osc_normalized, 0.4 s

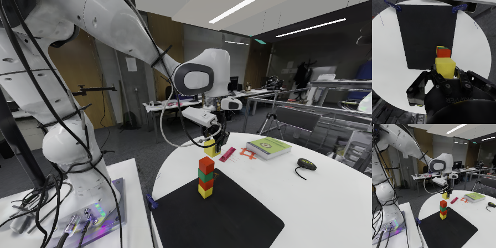R 456 -171 268, 3 1 -100, -8 100 1, 50. Camera 174 -492 540, 42 83 -37, 88 -46 -3

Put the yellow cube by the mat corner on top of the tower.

[-0.011, 0.030, -0.084, 0.005, 0.002, -0.010, 0.77]
